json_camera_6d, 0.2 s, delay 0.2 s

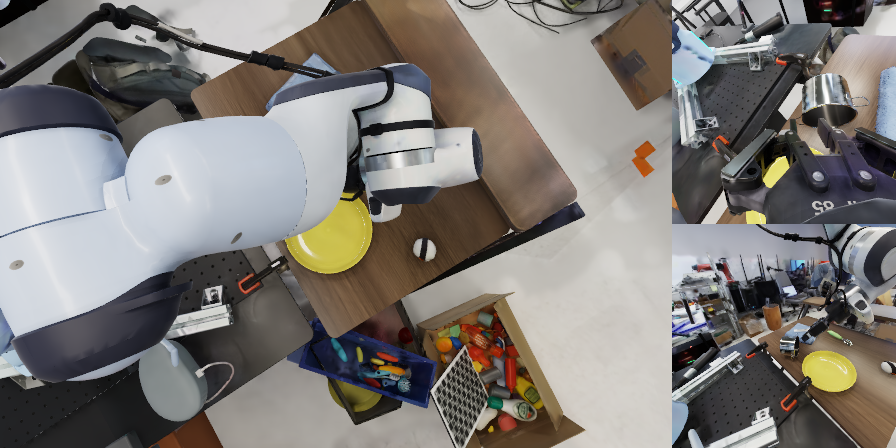R -73 -83 809, -80 5 60, 32 -81 49, 32. Camera 906, 0 -14 -99
{"arm": {"position": [-0.073, -0.083, 0.809], "rotation": [-0.513, -0.583, -0.630, 0.324, -0.811, 0.487], "gripper": 0.032}}

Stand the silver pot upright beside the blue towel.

{"arm": {"position": [-0.079, -0.082, 0.830], "rotation": [-0.356, -0.706, -0.613, 0.346, -0.709, 0.615], "gripper": 0.032}}
